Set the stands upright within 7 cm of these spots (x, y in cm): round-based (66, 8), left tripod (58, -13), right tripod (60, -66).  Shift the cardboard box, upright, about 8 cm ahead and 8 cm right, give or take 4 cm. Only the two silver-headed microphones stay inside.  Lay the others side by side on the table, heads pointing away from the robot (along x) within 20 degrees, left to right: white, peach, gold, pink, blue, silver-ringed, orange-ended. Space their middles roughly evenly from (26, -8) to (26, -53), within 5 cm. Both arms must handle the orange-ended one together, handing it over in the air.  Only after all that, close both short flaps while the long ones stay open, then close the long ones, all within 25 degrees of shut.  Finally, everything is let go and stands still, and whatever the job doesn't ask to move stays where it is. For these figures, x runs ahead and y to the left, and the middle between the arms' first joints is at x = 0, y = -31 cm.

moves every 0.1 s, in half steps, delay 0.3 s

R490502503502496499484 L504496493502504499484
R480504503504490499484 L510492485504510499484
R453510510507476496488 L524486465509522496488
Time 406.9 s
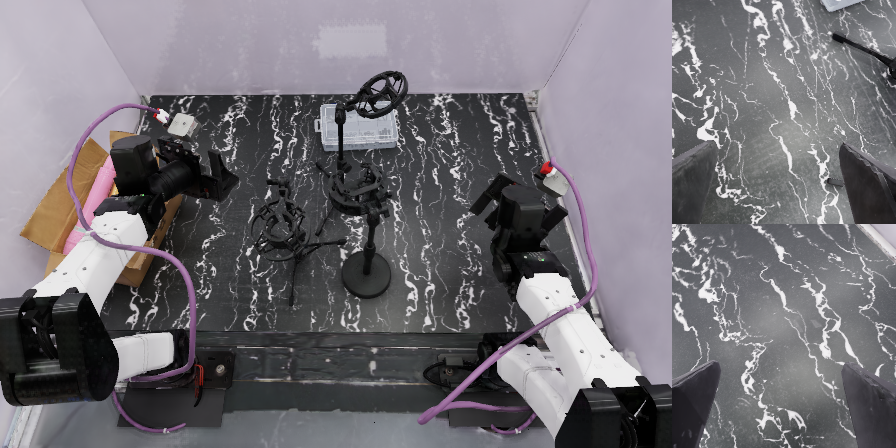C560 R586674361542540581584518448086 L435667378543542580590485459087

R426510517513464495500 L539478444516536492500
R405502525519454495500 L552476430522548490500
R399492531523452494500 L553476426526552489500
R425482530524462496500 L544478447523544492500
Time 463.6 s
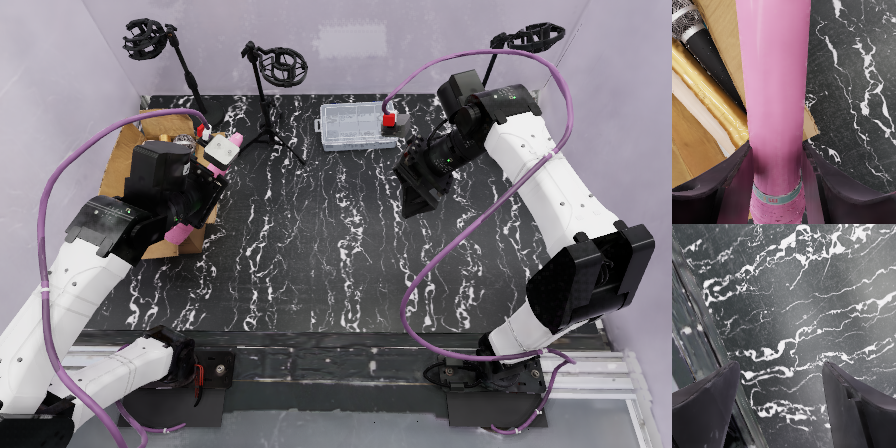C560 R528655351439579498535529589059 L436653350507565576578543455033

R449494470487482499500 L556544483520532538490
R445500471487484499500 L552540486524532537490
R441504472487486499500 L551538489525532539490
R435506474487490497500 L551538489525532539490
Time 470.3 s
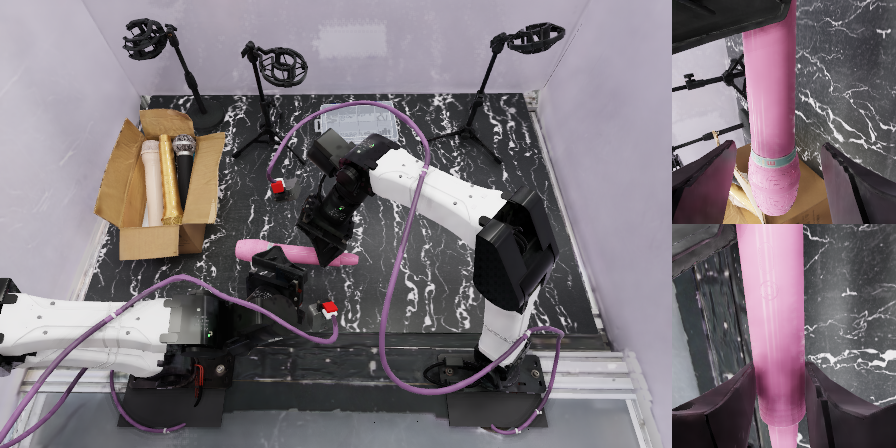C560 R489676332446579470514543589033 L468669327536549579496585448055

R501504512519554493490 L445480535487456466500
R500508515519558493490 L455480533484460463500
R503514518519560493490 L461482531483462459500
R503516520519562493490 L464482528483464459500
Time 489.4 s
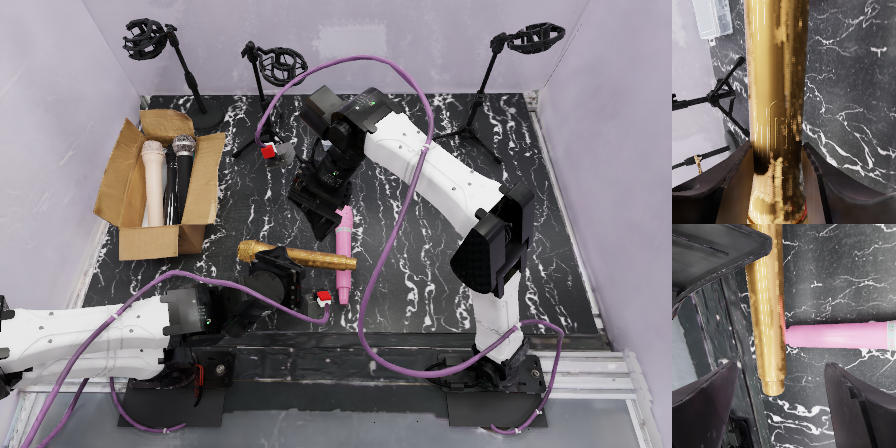C560 R488660340450583475514536592062 L471676333545551573494584446034

hold
hold
hold
R501510498
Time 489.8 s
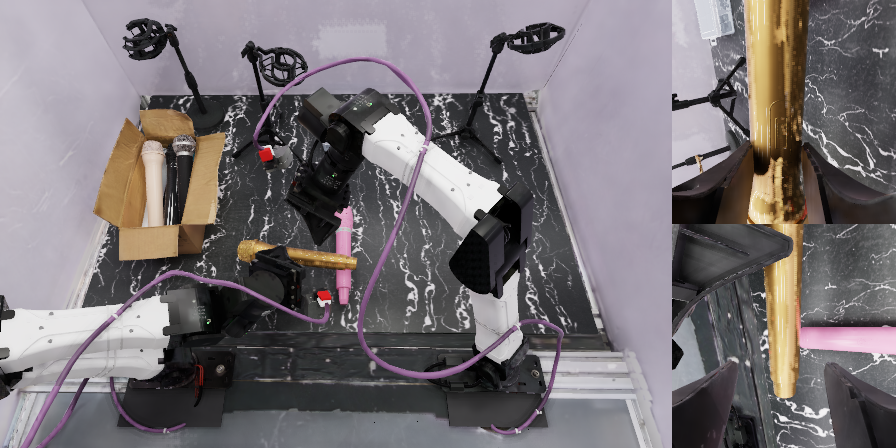C560 R487659338450582473513538591062 L471676333545551573494584446034

R501516496
R501536487502500501500
R496546485505500505500
R493548483508500508500
R488536487514500515500
R484522494517502516500
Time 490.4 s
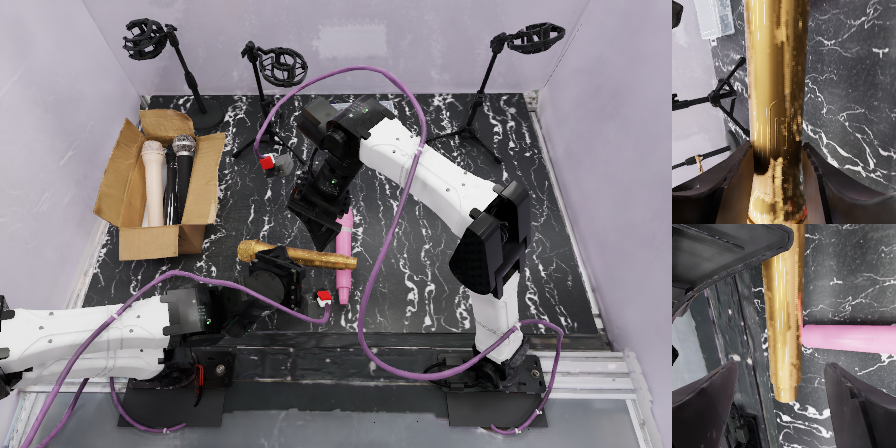C560 R489667335454583468514542590062 L471676333545551573494584446034

R483516498517502516500
R481504505514504515500
R484498508514504513500
R488488511511506510500
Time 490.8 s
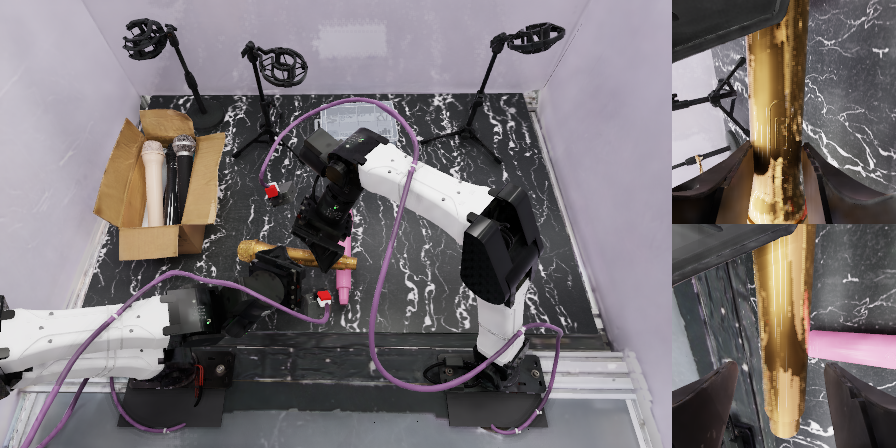C560 R489676331454583468511541590062 L471676333545551573494584446034

R490482511511506510500
R494476510510504508460
R496478507508504508460
R498478507508504506460
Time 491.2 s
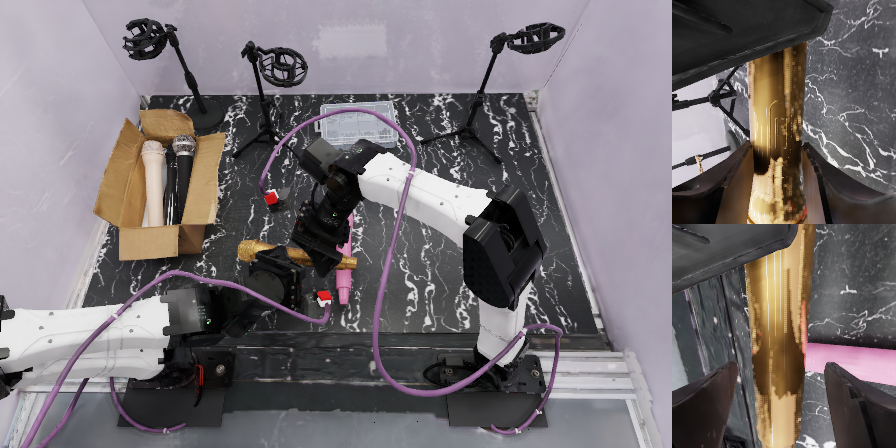C560 R488679331452582469510540591062 L471676333545551573494584446034

R498478507508504506469
R498478507508504506469
R496480507508504506469
R494482508508502506490 L496504499498498501529
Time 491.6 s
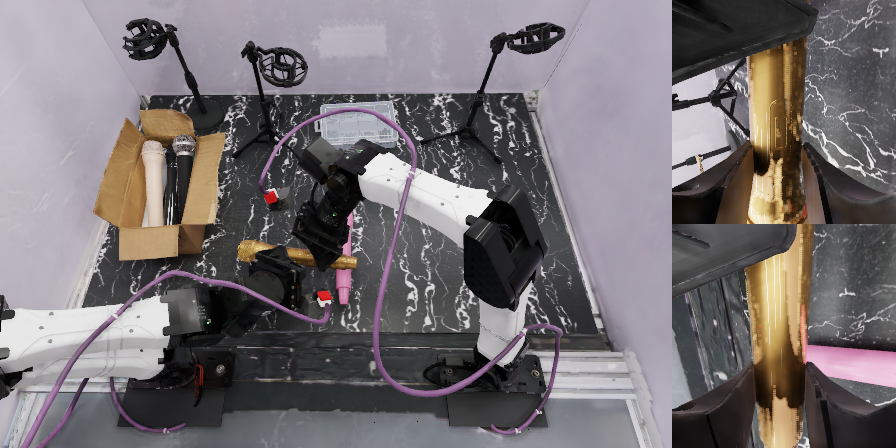C560 R488678331451582470510540591032 L471676333545551573494584446034

R494488508505500505490 L496508499497498503529
R491492506503500505490 L493512498497498503528
R497500503 L496508499
R498508501 L498504501
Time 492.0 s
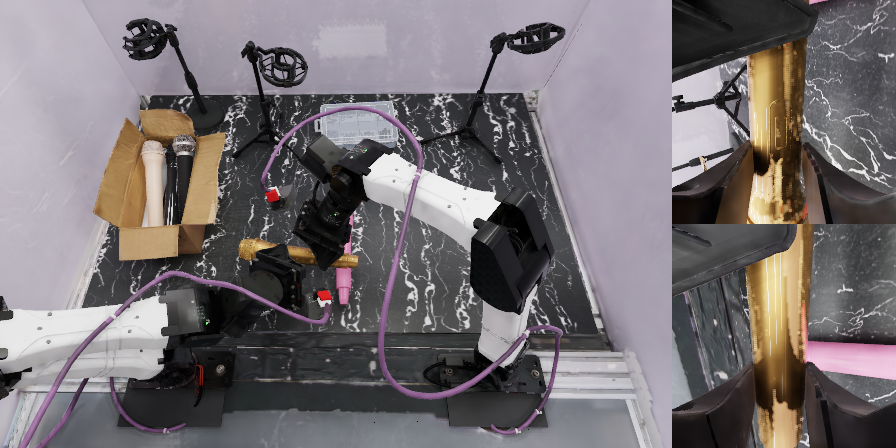C560 R488676331449582473511537592032 L472675333546550574495584447059

R498508501 L498504501
R498508501 L499504498
R498508501 L495494489
R498508501 L489484480
R500508500 L473464470500494500488
R503508505499504498490 L462444465499490498488
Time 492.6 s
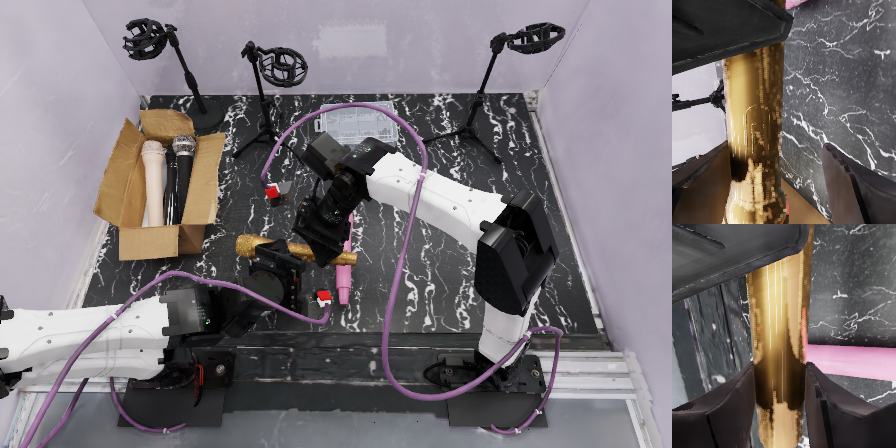C560 R488675332448582474511536593032 L471676333546550574495584446062

R511510510503514495490 L451434480498478492490
R521510515506524492490 L442434501499468490500
R533512514508536490490 L433444534500456485500
R543506514512546489490 L431452553502448483500
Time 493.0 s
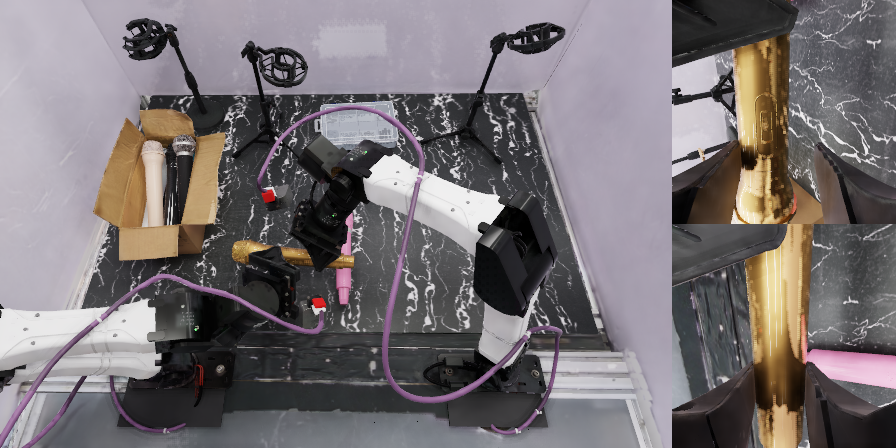C560 R486675330448581473509537592032 L468671328546551573495583445051

R545496515516554490490 L431454570503444479500
R545490521518558491490 L440450572504446474500
R543494524518560491490 L448446571505448472500
R543502522518562489490 L455446572507450471500
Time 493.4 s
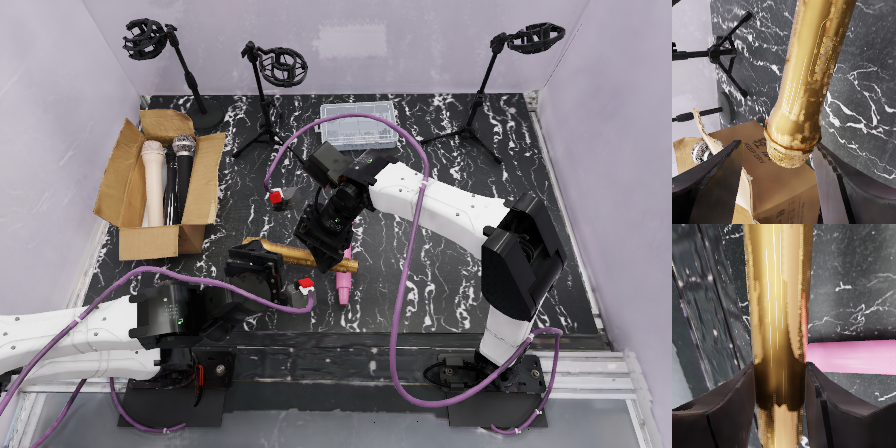C560 R490678330449584482526535590032 L458668333530551581512582444051

R539508523517562487490 L461446572506452469500
R537508521517564487490 L464446576508452467500
R525510522518564489490 L467442577509452464500
R517512518518562489490 L467442579511454464500
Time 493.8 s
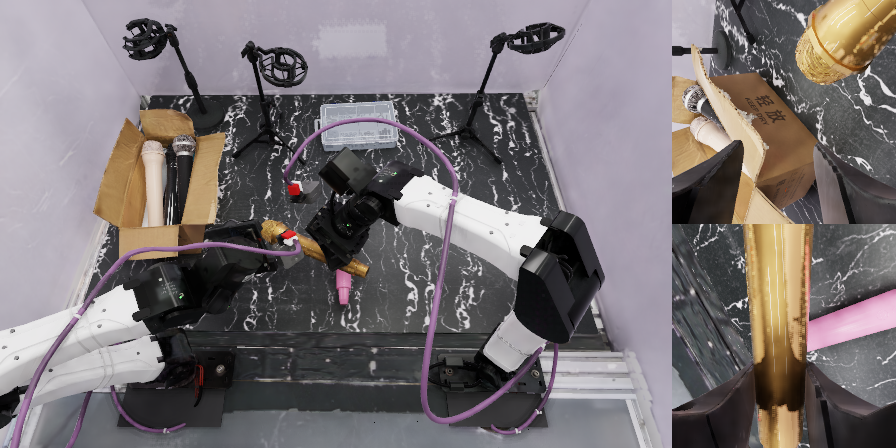C560 R496677332450587501550527582032 L447665343509551586533580450051

R505516517520562489490 L467440579514454465500
R497518519520562489490 L465442580514454465500
R485524521520564489490 L463444580514454467500
R479530522520566489490 L459448581514452467500
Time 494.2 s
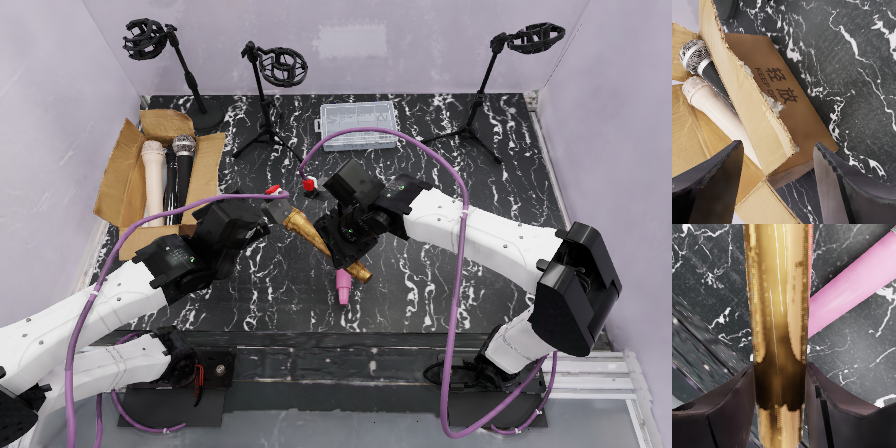C560 R498679333458589517571520568032 L439663353490552585552575460051

R472540526519566485490 L452454579513452470500
R468540529521566484490 L446460578513452470500
R475520531520552491490 L461468556511466479500
R481512532522552490490 L456476551509468479500
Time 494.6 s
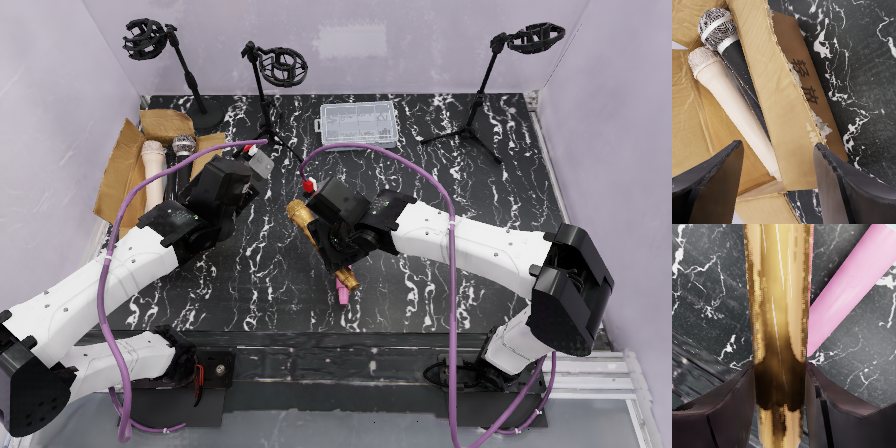C560 R494683332469590531586513549032 L431660364474553580569569477051

R487510528522552490490 L449480549508470481500
R489510528520546489490 L453480550508472483500
R492520519517544485490 L441484553508468483500
R500522516516544483490 L441488553508470483500
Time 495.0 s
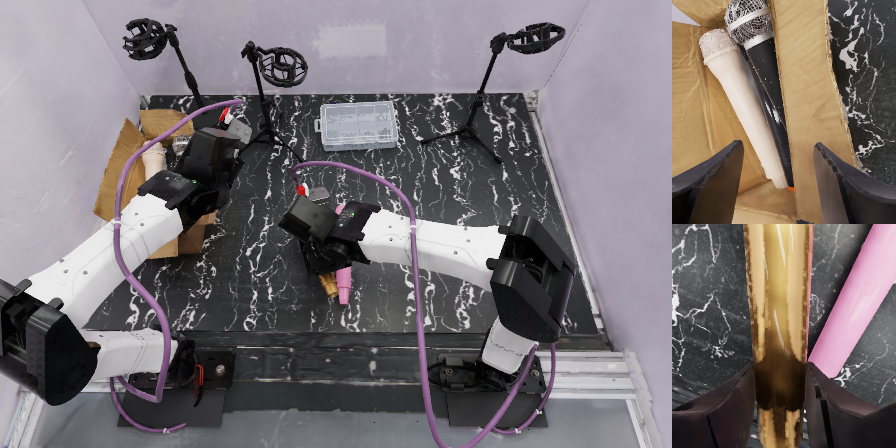C560 R487686334479588542595509529032 L424660371464556575578562492051

R503518518518542483490 L443486552508472483500
R508514516516534483490 L433490553508468483500
R518510514516528483490 L441492551509472485500
R522504515514524484490 L444492548509474487500
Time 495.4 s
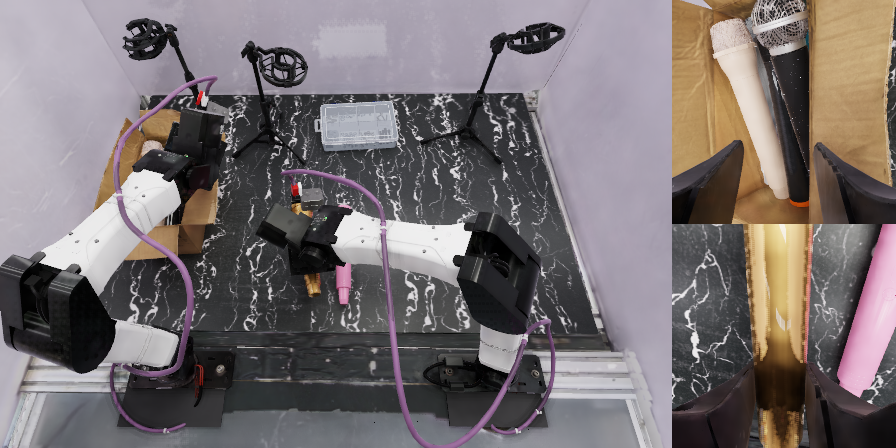C560 R481690335488588547599507513032 L413662378454559567582557506051

R524502514514518484490 L464486536510482491500
R524502512512512484490 L470486529509488494500
R528502511512508484490 L476484527509490494500
R528500511512506484490 L470486529509490496500
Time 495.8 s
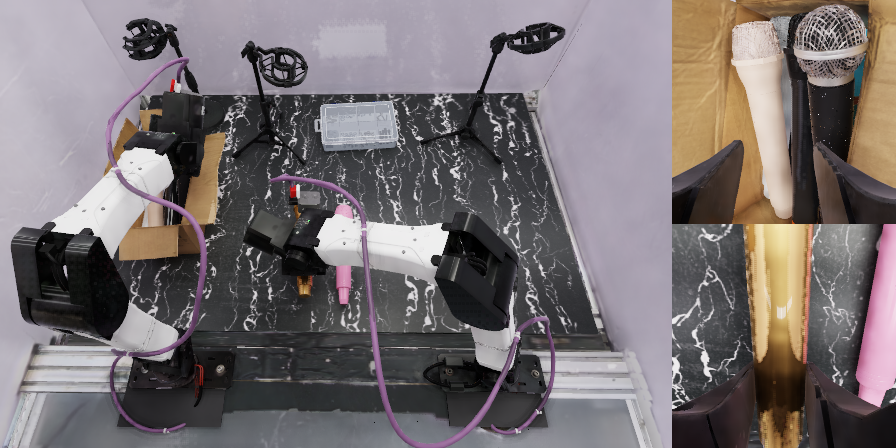C560 R479691336494587549600506503032 L405665383448562559583552518051

R526500512512504484490 L470488527509490496500
R526500512512504484490 L476486525510494497500
R523500510511502487490 L480480526512496497500
R517500510510502489490 L480478528512496497500
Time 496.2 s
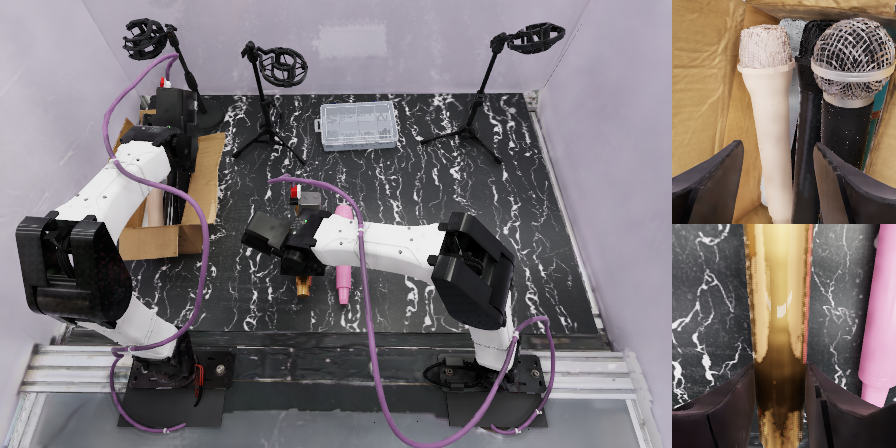C560 R480691336496587549600504501032 L401667384447564556584550522051

R513498509507502494490 L481480530512496499500
R508498506505502497490 L481480532512496499500
R503500503 L485476529514498498500
L489470530515498500500
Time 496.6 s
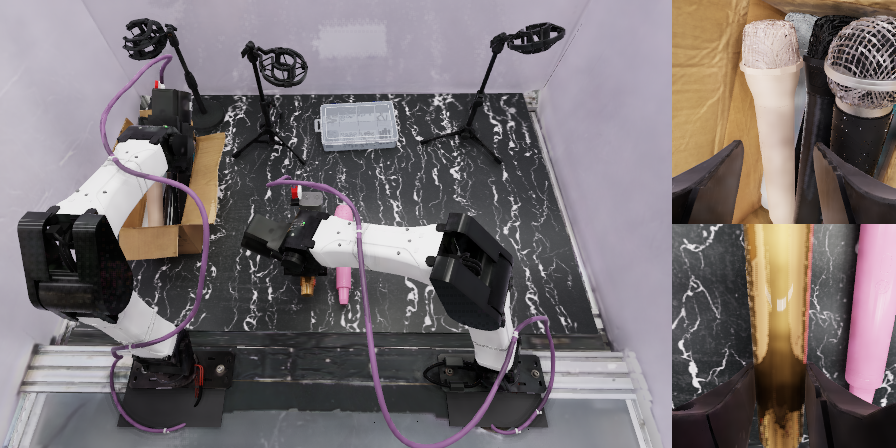C560 R483691337501585553600499500032 L399669384446565553584549524051

L493466529516500500500
L495464528516500500500
L495464528516500500500
L495466528515500500500
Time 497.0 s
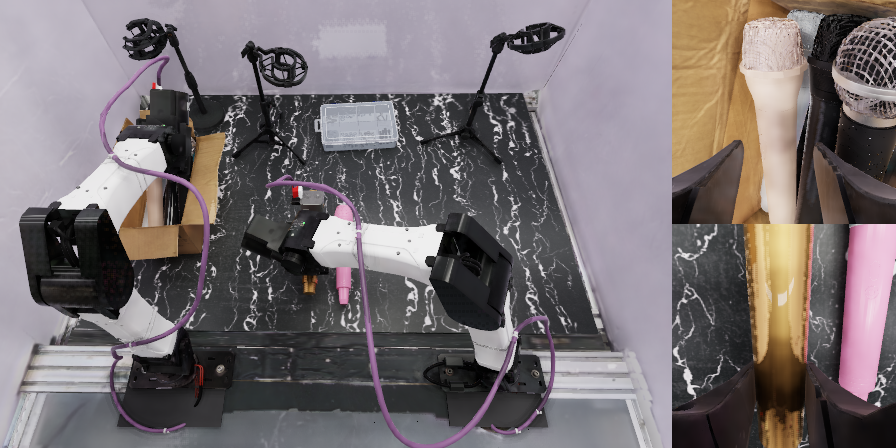C560 R483691337502584554600498499032 L398671385446566552584549524051

L495468526515500500500
L494478518511500501500
L496490509
hold
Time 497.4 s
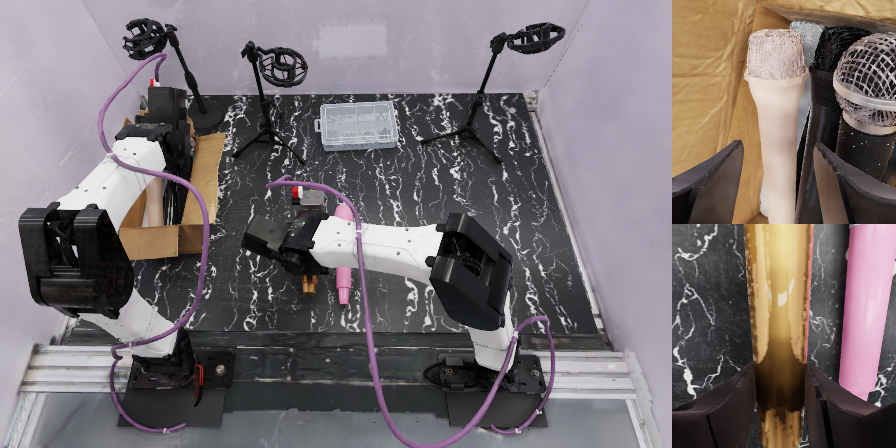C560 R483691337502584554600498499032 L397668387446564555584547527051

hold
hold
hold
R499506498 L497506497498502499491
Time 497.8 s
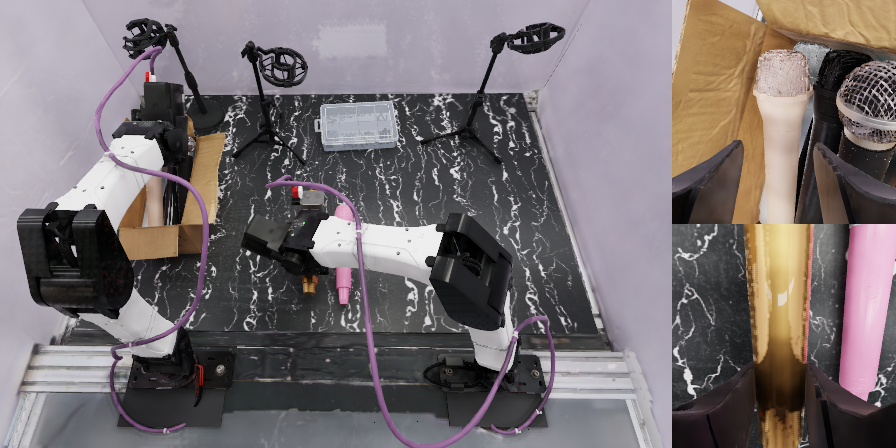C560 R483691337502584554600498499032 L397667389446562557584547528051

R498512499 L493512498498502494491
R498526499 L486528495499502490493
R497538497 L480542495502502485500
R497534497 L488540493501504487500
R496536499 L493548487497504490500
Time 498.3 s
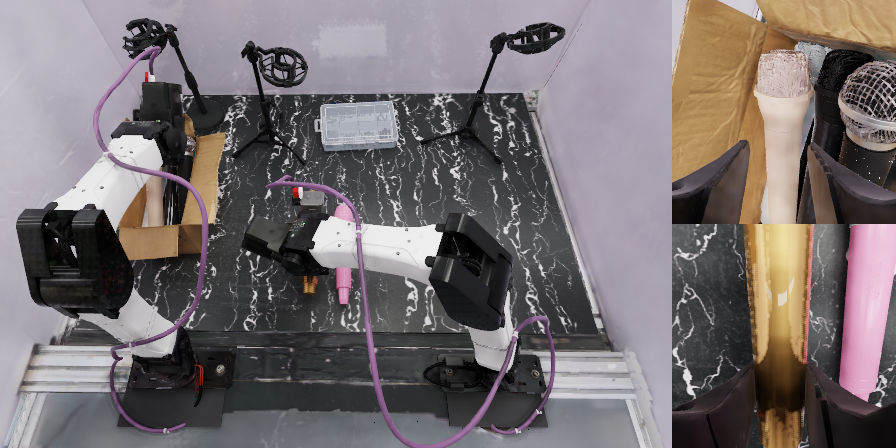C560 R483692337502584554600498499032 L396667389447563557584545528042

R494532500 L499544488498504494500
R494528502 L499538490499504496500
R496526501 L495540487
R496522499 L495532489
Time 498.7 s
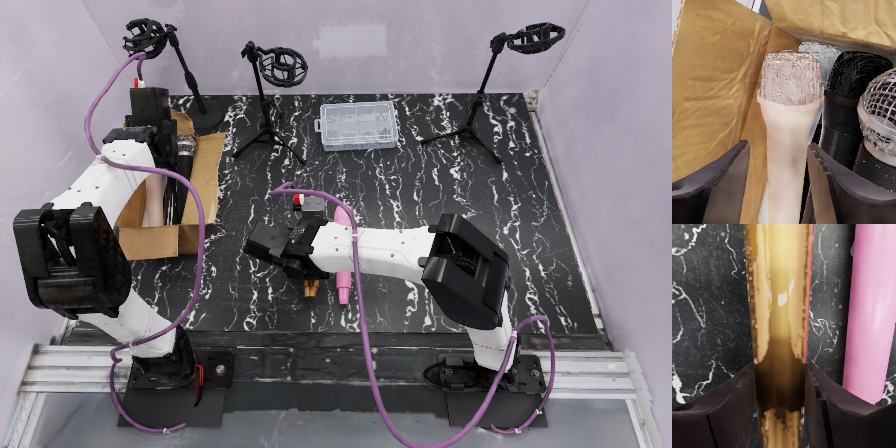C560 R483696337502584554600498499032 L393671389450565558587541529042

R496518499 L495532489
R498518499 L496532486
R498516499 L496534486
R498514501 L496536486
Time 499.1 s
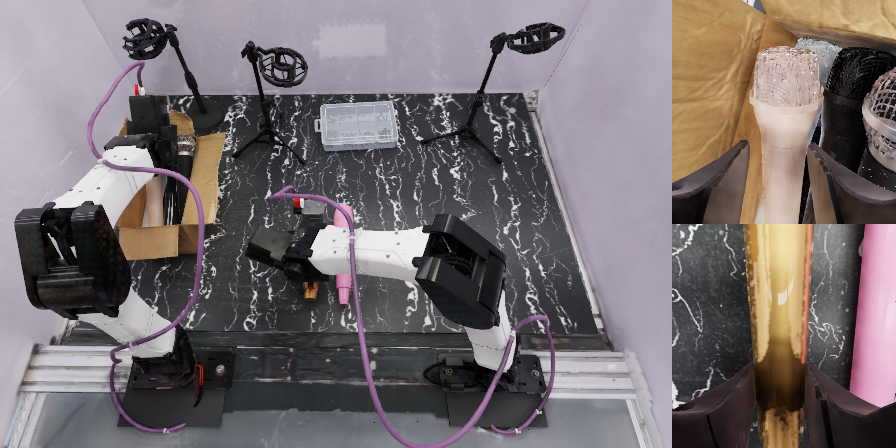C560 R483699337502584554600499499032 L392675389451565558587540528042

R500512500 L496532486
R500510500 L498528486
R500510500 L500524485
R500508500 L500524485
